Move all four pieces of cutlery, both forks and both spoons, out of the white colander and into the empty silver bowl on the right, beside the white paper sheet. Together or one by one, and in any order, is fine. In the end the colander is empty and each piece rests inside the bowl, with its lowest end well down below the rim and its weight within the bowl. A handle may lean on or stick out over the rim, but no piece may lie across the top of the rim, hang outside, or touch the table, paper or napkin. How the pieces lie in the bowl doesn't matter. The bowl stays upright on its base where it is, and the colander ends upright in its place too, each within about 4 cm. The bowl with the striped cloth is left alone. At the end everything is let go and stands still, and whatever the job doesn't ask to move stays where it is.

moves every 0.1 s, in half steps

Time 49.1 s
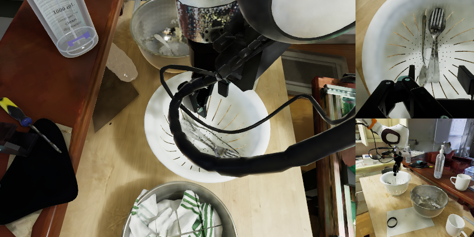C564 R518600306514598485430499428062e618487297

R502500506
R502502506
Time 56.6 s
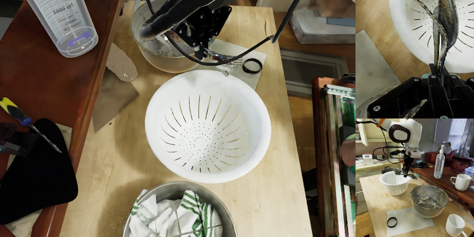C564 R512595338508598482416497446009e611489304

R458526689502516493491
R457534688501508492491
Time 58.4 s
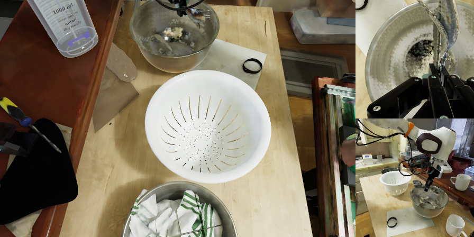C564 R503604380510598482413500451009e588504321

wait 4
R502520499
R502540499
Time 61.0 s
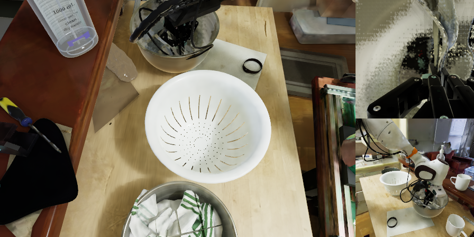C564 R503640380510598482413500451009e578515327

R502496496
R503496495
R503496495
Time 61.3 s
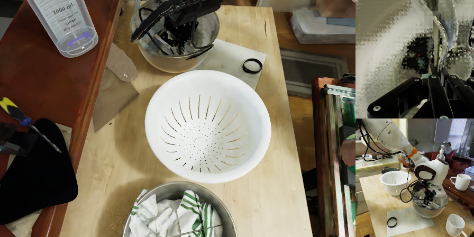C564 R503640380510598482413500451009e578515327

R502496496
R502496496
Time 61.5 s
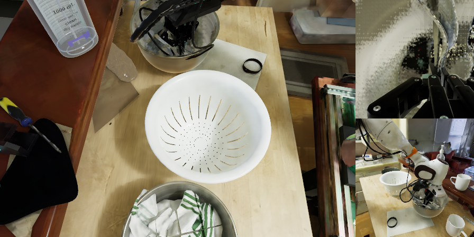C564 R503640380510598482413500451009e579514327

hold
hold
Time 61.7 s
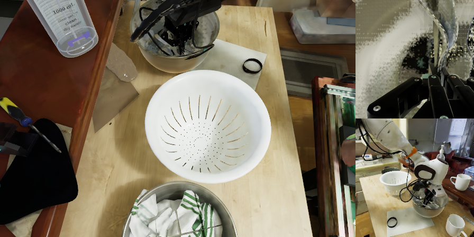C564 R503639379510598482413500450009e579514326

R502500499500500500525
R500500500500500500525
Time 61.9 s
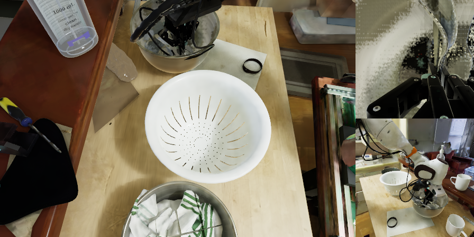C564 R503639379510598482413500450014e579514326

R500500500500500500524
R500498503500500500515
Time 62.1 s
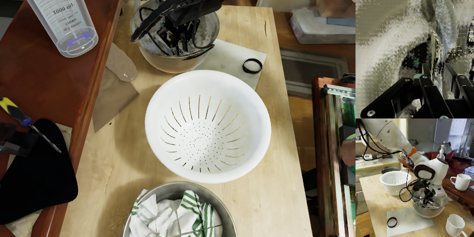C564 R503639379510598482413500450031e579514326

R500478503500500500507
R500458503
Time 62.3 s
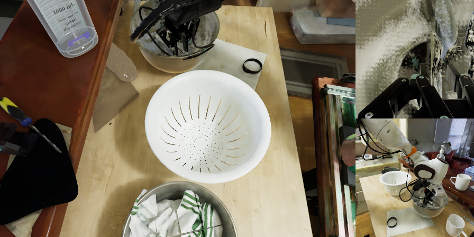C564 R503638379509598482413500450034e579513326

R501434502
R504414502
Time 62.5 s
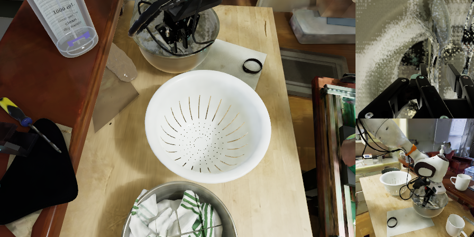C564 R503634379509598482413499450034e581512325

R507388502
R508368504
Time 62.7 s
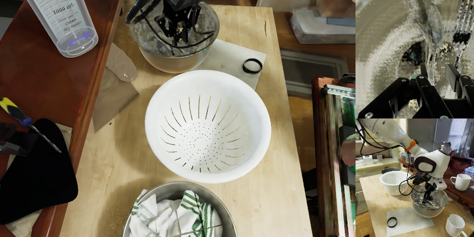C564 R502626379508598482413497450034e583509324

R508354506500500494518
R509348508502500493518
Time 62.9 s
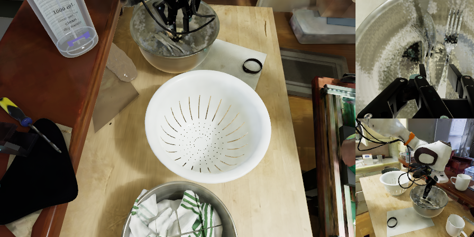C564 R502615378507598481414496450041e587505322

R508356509502502493539
R506366510504504492531
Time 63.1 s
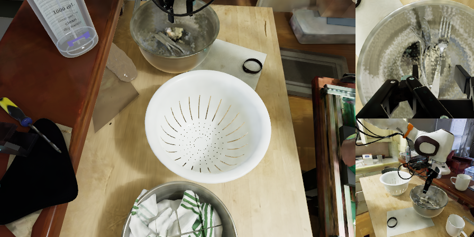C564 R503604378507598480414496449058e590503321

R506394513504504492534
R506418513505504491525
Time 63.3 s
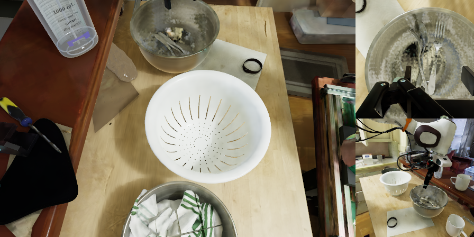C564 R503595378506598480414495449075e592501320

R504454515505504491517
R504480515505504491509
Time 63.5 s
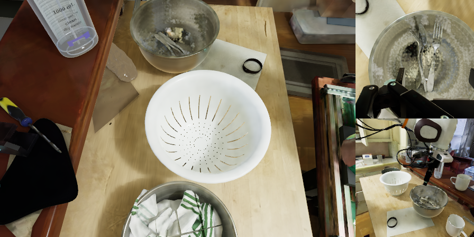C564 R503591378506598480414495449088e593500319

R504496515505504491500
R506502516505504491500
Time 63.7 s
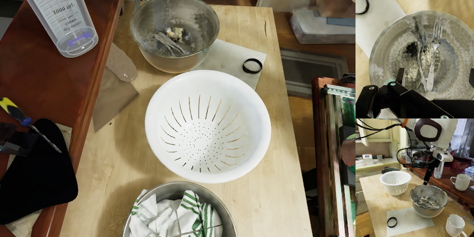C564 R503590377507598480414496449088e593500319

R506502516505504491500
R504502515505504491500
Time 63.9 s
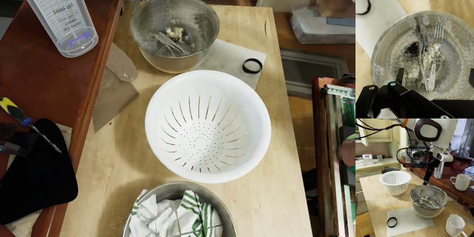C564 R504590378508598481414497449088e593500319

R500502513504504492500
R496502511
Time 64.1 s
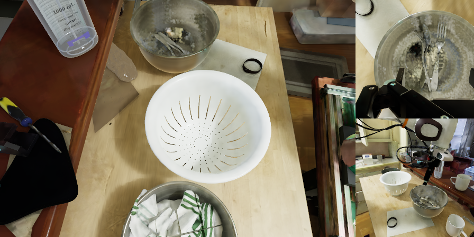C564 R504590379510598482413499450088e592501319

R495504509
R497504505
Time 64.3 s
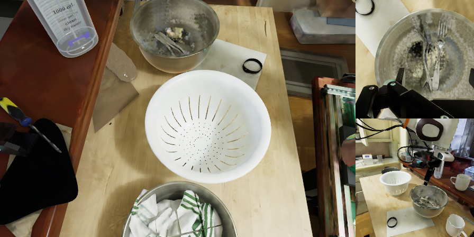C564 R504590379510598482413500451088e591501320

hold
hold
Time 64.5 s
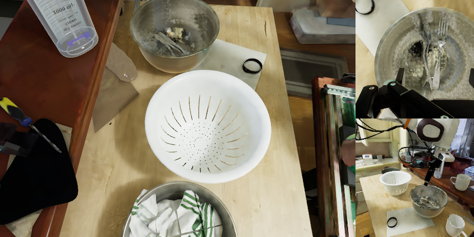C564 R503591380511598482413501451088e591502320

hold
R502496499
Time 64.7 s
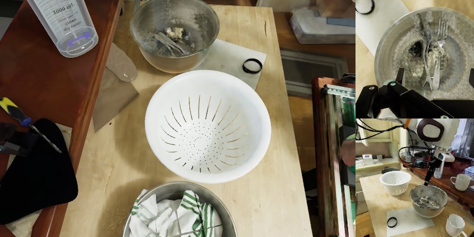C564 R503591380511598482413501451088e590502320

hold
hold
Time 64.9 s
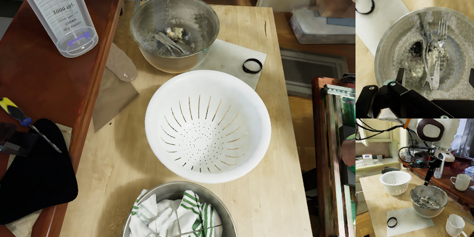C564 R503591380511598482413501451088e590502320

hold
hold
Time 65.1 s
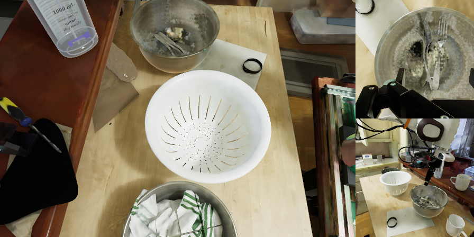C564 R503591380511598482413501451088e590502320

hold
hold
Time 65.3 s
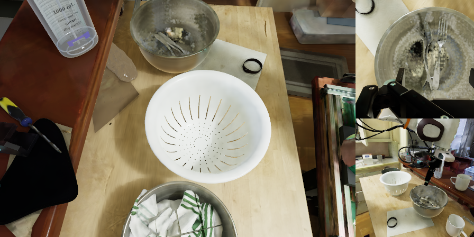C564 R503591380511598482413501451088e590502320

hold
hold
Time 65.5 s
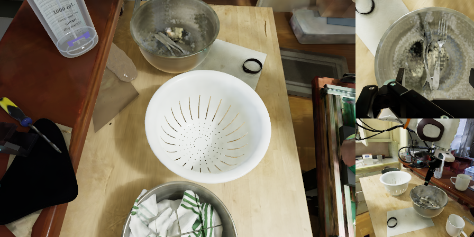C564 R503591380511598482413501451088e590502320

hold
hold
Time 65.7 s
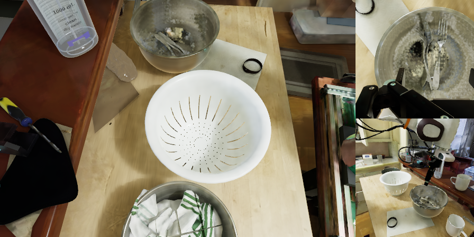C564 R503591380511598482413501451088e590502320

hold
hold
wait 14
done
